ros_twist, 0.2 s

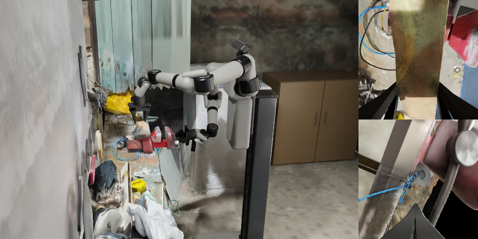R 335 -49 26, 96 26 -7, -4 39 92, 0. L 508 90 186, 0 0 -100, -98 -21 0, 44. Camera 500 1795 814, -10 -93 -34, -99 11 0

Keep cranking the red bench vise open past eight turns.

right_twist: {linear: {x: 0.003, y: 0.035, z: 0.208}, angular: {x: 0.05, y: -0.05, z: 0.28}}
right_gripper: {position: 0.000}
left_twist: {linear: {x: 0.000, y: 0.000, z: 0.000}, angular: {x: 0.00, y: 0.00, z: 0.00}}
left_gripper: {position: 0.000}
